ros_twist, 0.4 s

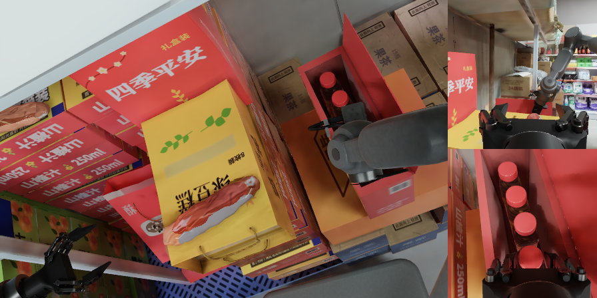R 497 -242 -182, 42 -3 -91, -8 -100 0, 49. L 329 278 141, 27 -96 0, -96 -27 0, 83. Camera 76 -224 890, 42 26 -87, -20 -91 -36

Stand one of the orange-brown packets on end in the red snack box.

right_twist: {linear: {x: -0.006, y: 0.002, z: 0.059}, angular: {x: 0.00, y: 0.00, z: 0.00}}
right_gripper: {position: 0.049}
left_twist: {linear: {x: 0.000, y: 0.000, z: 0.000}, angular: {x: 0.00, y: 0.00, z: 0.00}}
left_gripper: {position: 0.084}
